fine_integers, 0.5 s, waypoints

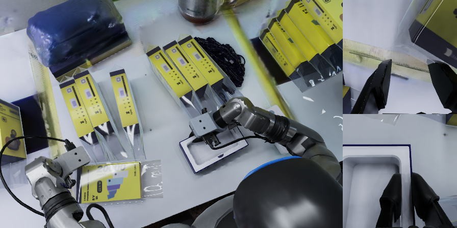R 220 3 42, -8 70 -71, 99 11 0, 11. L 247 372 29, 4 2 -100, -96 -26 -4, 47. Camera 90 117 762, 29 -11 -95, -35 -94 0
22045,336,4172,-16454,-18432,-6778,1103,24732,37184,2935,-24646,18841,-262,4668

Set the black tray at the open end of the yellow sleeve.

24980,-3402,4335,-17622,-17498,-7344,450,21984,31563,2832,-21278,23679,-437,4955
